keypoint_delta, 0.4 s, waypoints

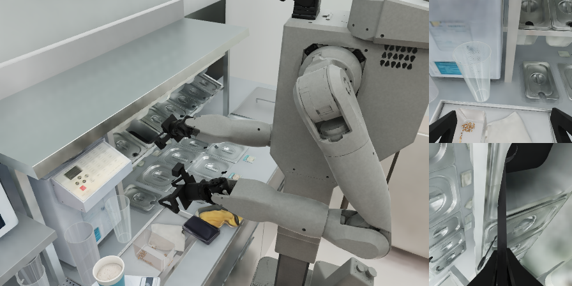R -201 818 1295, -47 53 70, -63 -76 16, 9. L -157 825 904, -84 39 37, 40 -1 92, 89. Camera 1061, 0 56 83, 100 0 0

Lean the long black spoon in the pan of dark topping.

R489509503517518498490488505
